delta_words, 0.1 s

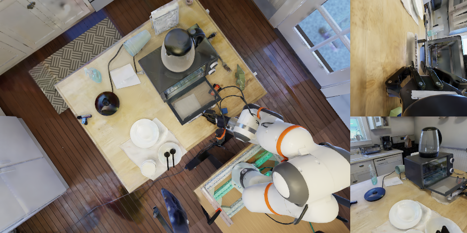R 166 1090 69, -78 48 41, -29 -85 44, 28. Camera 1126, 1 100 4, 100 -1 0

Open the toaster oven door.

R near 4 tipaway 0 open 1
